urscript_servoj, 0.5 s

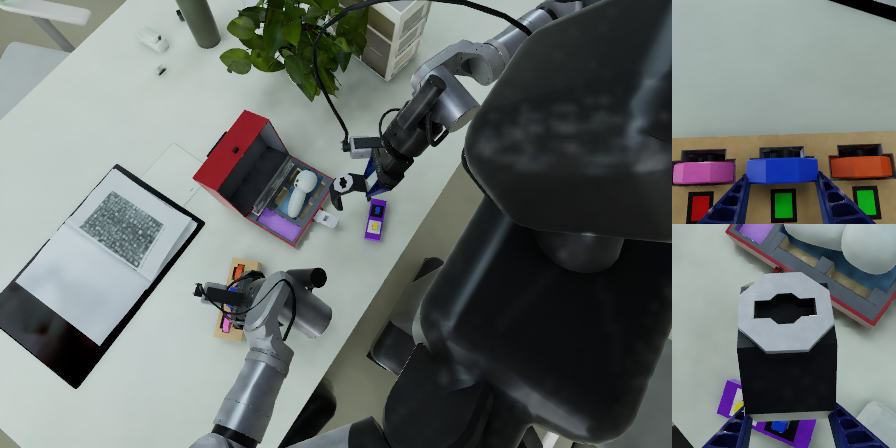R joints -31 -70 50 -134 -56 51 -61, 274 -112 126, 24 49 -84, 65 -72 -24, 48. L joints -48 61 -78 -118 13 79 -22, 388 273 71, 58 27 -77, 42 -91 0, 43. Camera 154 190 918, 15 -22 -96, -83 -56 0
servoj([-0.5403, -1.2277, 0.8769, -2.3310, -0.9746, 0.8969, -1.0686]) # right
rq_move(138) # right
servoj([-0.8359, 1.0715, -1.3538, -2.0582, 0.2295, 1.3822, -0.3838]) # left
rq_move(148) # left

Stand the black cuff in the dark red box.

rq_move(245) # right
servoj([-0.8184, 1.0416, -1.3690, -2.0078, 0.2011, 1.3554, -0.3931]) # left
rq_move(255) # left
